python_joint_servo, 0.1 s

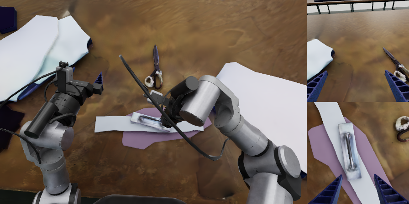R joints -64 -43 32 -105 -70 95 -98, 425 -71 148, 21 35 -91, 93 -37 7, 58. L joints -24 12 12 -128 16 70 93, 541 226 249, 96 -13 -26, -14 -99 -3, 103. Camera 165 -38 840, 41 2 -91, 4 -100 0
right.servo_j([-1.120, -0.756, 0.557, -1.828, -1.217, 1.666, -1.709])
right.gripper.move(0.058)
left.servo_j([-0.419, 0.213, 0.214, -2.238, 0.285, 1.215, 1.616])
left.gripper.move(0.103)

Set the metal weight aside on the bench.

right.servo_j([-1.209, -0.678, 0.620, -1.705, -1.225, 1.705, -1.758])
right.gripper.move(0.054)
